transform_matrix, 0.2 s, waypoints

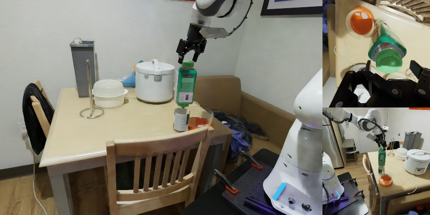R 520 -31 351, 25 -1 -97, 4 100 0, 87. Camera -59 642 516, 67 -62 -41, -66 -75 6
matrix: -0.967 0.043 0.253 0.520 0.041 0.999 -0.012 -0.031 -0.253 -0.001 -0.967 0.351; gripper: 0.087

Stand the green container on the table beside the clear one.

matrix: -0.968 0.017 0.252 0.517 0.016 1.000 -0.005 -0.034 -0.252 -0.001 -0.968 0.344
